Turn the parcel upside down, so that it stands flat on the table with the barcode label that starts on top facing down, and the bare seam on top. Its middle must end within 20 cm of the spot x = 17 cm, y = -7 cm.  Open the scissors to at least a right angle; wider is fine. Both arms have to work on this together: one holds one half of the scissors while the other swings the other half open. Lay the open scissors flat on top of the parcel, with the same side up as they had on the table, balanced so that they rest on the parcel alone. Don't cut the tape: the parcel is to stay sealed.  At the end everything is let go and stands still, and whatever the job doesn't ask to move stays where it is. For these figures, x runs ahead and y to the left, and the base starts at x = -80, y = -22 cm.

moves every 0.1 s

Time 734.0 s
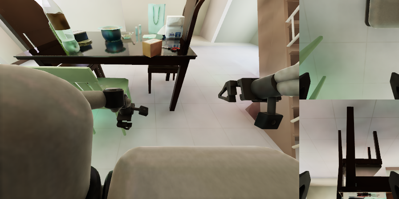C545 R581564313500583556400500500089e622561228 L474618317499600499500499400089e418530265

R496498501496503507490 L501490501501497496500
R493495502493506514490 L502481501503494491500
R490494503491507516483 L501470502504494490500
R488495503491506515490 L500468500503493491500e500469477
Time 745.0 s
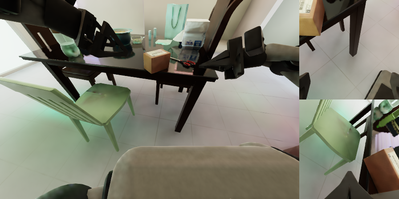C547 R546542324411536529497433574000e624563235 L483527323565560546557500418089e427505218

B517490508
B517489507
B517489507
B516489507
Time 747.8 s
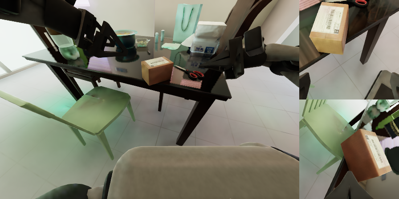C546 R542535326411536529497433574000e620557237 L478521325565560546557500418089e423498220

B516489507
B517489507
B517489507
B517489507
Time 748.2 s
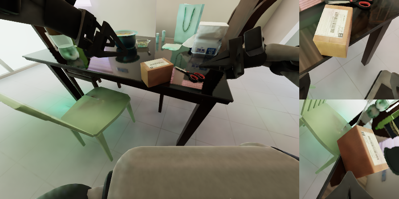C545 R538539328411536529497433574000e616560239 L475524327565560546558500418089e419502221

B516489507
B516490507
B516490507
B516490508
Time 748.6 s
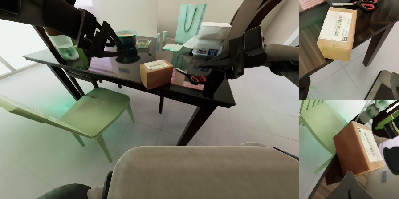C546 R544538325411536529497433574000e623560236 L481524324565560546558500418089e426501218

B516489508
B512492505
B508494502
B504496501
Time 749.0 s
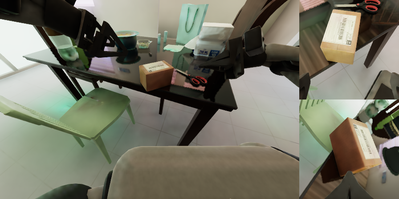C546 R541537326411536529497433574000e620559237 L478523324565560546558500418089e423500219

hold
hold
hold
R495505513496503497500 L503510505502500496500
R490509527492505495500 L506520511505500492500
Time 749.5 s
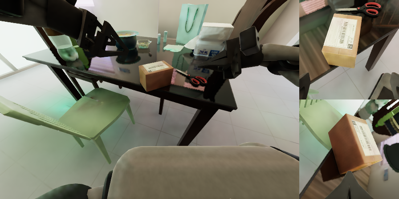C546 R540539329413538530498436577000e620557239 L479524326567556548557501418089e423501219

R490507522494503495500 L504520509503500493500
R490506521496502496500 L504518509502500495500
R489507528495503496500 L506518512505500495500
R487511534493504495500 L508527513504500494500
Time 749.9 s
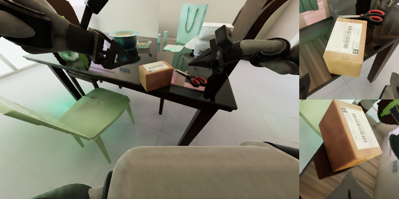C546 R537542340416546530499443582000e621546250 L480532331572547551558501418089e422502221

R489506520497502496500 L505520508501500496500
R491506520497502496500 L507516508502501496500
R491507525495503496500 L507517511504501495500
R489508526495503496500 L507522510503501495500
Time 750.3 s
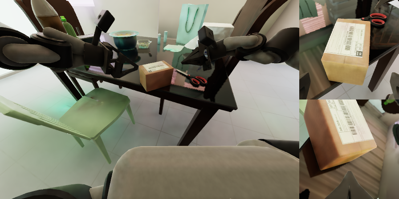C546 R533545349420552531499448586000e620537259 L483539334575540552557500418089e421502226

R489506519496501497500 L504518509502500496500
R494504513497501498500 L503510506501500497500
R495503511497502498500 L503510505501500497500
R495502510497502498500 L502509505502500497500
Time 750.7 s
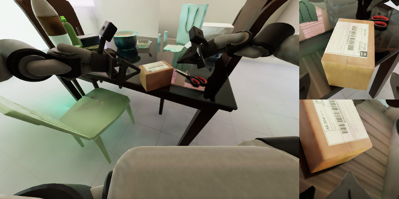C546 R530547355422556530500452588000e618531265 L484543337577535553556500417089e420503230

R496502510498502498500 L502510504502500497500
R497502508498502498500 L502507504502500497500
R498502507498501498500 L501506503
R498501506498501499500 L501505503501500499500
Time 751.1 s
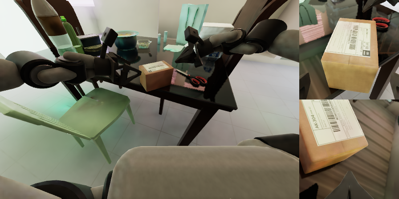C546 R529548358424558530500455589000e616527269 L485545338578532553556500417089e419503232

R497501505 L501505503501500498500
R498501505499501499500 L501506502
R498501506498501499500 L501506502501500498500
R499500504 L501503502
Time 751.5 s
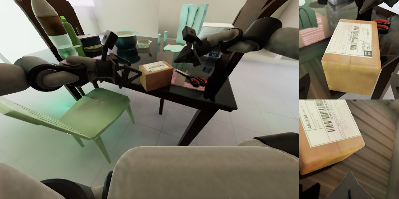C546 R528548360425560529501457590000e615526270 L485546339579529553556500417089e419504234

R499500502 L500503501
L500502501
hold
hold
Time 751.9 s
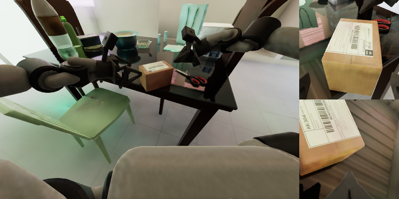C546 R528548360425560529501457590000e614525271 L485547339579529554556500417089e418504235

hold
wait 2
R500511501500500499506 L503514499
R500522501 L506528499500499501500
R499529500 L509534500
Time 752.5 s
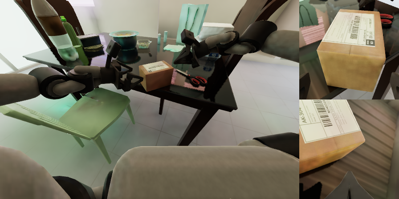C546 R529552361426560530502457590000e614526271 L486554339579529555557501418089e418505238

R497531498 L509528502
R496521498 L509518504
R496512497 L510512504
R496505498 L506504508
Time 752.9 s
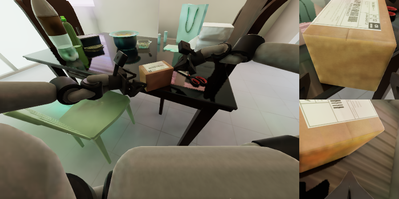C546 R528560360426561529502458591000e615528272 L490561340579530554557500418089e417507245

R496504498e499493501 L502502510
R495502498e499491501 L500500509
R495498497 L502497508501502499500
R493494497503498500500 L504498505500506499500
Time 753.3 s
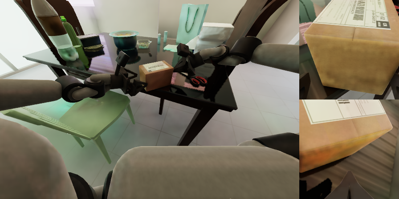C546 R528561360427561529501458591000e614526272 L490562343580530553555501416089e417508248

R494498497 L506498504500509499500
R493498497 L509498502500510500500
R492498496 L510498500500510500500
R491498495 L508498499500506499495
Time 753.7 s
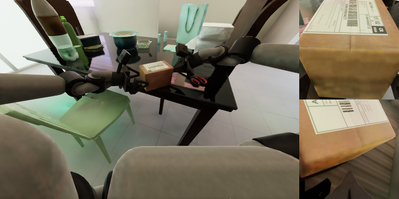C546 R526561359426561529501457590000e614526273 L493562344585530543545501411088e417509252

R490499495 L504499498499502499495
R489499495 L505499500500501500491
R488499494 L508499502500501500491
R492495495 L508494501500501499491
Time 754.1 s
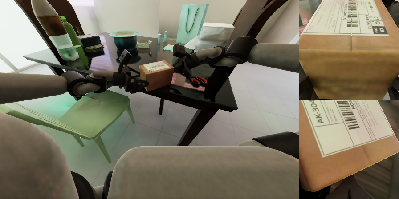C546 R523561359427561530502457590000e613525273 L494562344586530542544501410080e417509253

R494491496 L506490500500501499491
R494483496 L504483500500501500495
R494476496 L503477499500501500495
R494476496501498501500 L503476499509500500495
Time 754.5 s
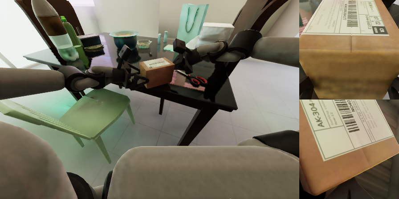C546 R523556359427561531503457590000e613523273 L494558345585530543545502411079e417508252

R494480497500498502500 L504480499517499501505
R495490496 L505487499512500500500
R495497495 L505493498504501499500
R495498495 L504495498
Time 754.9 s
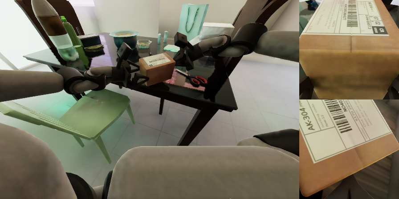C546 R523553359426560531503457590000e613522273 L494555345584526548546513412079e417508251

R495498495 L504494498
R495499495 L504494498
R495499495 L504494498
R496499495 L504495498
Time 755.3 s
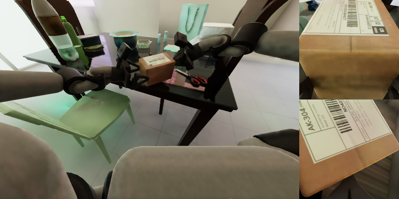C546 R523552359426560531503457590000e613522273 L494555345584525548546513412079e417508250

R496500496 L504496499
R497500496 L504496499
R497500496 L504496499
R497500496 L504496499
R497500496 L504496499
R497500496 L504496499
R497500496 L504496499
R497500496 L504496499
R497500496 L504496499
R497500496 L504496499
R496496497 L504492499509501500500
R496491499498498501500 L504488500517501501500
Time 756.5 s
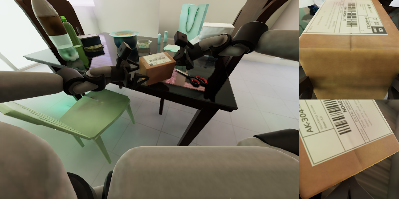C546 R523551359426559530503458591000e613521273 L494553345584522550546520413079e417508250

R495488500498499501500 L504487500519501502500
R495489500498499501500 L504488501519501502500
R496490501 L504489502519502502500
R496490502498499501500 L504490502519502503500
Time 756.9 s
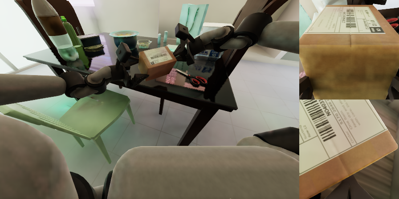C546 R522547361425559529504460592000e611519274 L493549346584511554544545422079e417509252

R495491502 L504490503519503504500
R496491503498499501500 L505488503520503504500
R497491504 L506488503520504504500
R497492505498499501500 L506489502519505504500
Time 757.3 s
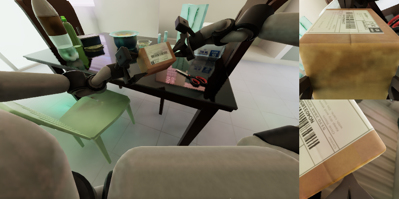C546 R521543362424558528504462592000e610517275 L493545347584502554539567437079e417510256

R496493505498499502500 L505490503519505505500
R496494506498500502500 L506490502519506505500
R496494507 L507491502518506506500
R496494507498499501500 L506493503518506506500
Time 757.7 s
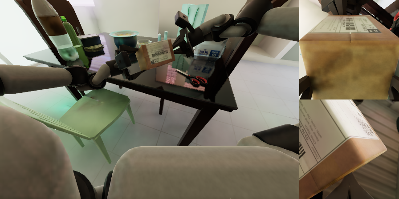C546 R520540365423558526505465593000e608515277 L492542349587496549529585455079e417512261

R496494506 L506494503518506507500e497511512
R496494506499499502500 L506495504518506507500e496513511
R494496505498499502500 L504498503516505507500
R493497506498499502500 L503501504515505509500
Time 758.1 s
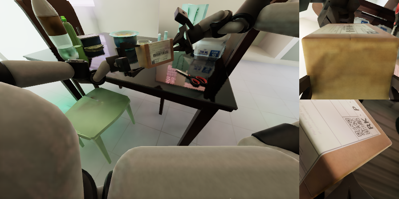C546 R520539368422557525506468594000e605513279 L492540352591495542516596477080e416515265

R494497507498499502500 L504499505516506510500
R495496507 L504500505516506510500e496514510
R494498506499499502500 L504501505516506510500e495516509
R493501505498498502500 L503505504514505510500
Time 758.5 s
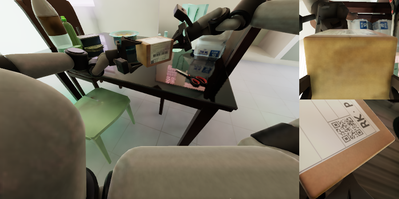C546 R519538372421556524507470595000e603512282 L492538354594500535499600500080e416518268

R493503505498498502500 L504507503514505511500
R494500507499499502500 L505504505514505511500
R493499506499499502500 L503505505514505511500
R493501505498498502500 L503507505514504512500e497516508
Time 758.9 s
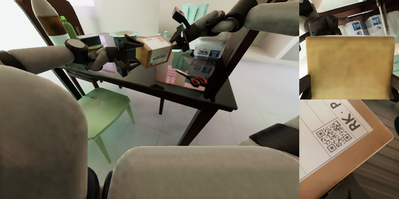C546 R518539375420556523508473596000e601512285 L492539357595511530482596522080e416521271

R493503505498498502500 L503509504513504513500
R493505505 L504511503512504513500
R493506505499498502500 L503509505512504513500
R493503505499498503500 L502508506512503514500e499515508
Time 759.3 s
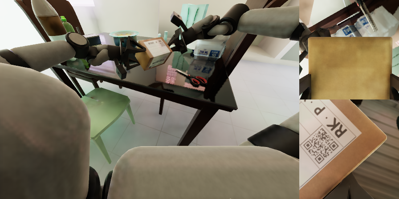C546 R518542378419555521508476597000e599513288 L492543358593524528465585540079e415524273

R492502504498498503500 L502508506513502514500e498517507
R493505503498498502500 L502512505512502513500
R493510503498498501500 L503515504511502514500
R493508503499499502500 L504513504511502515500
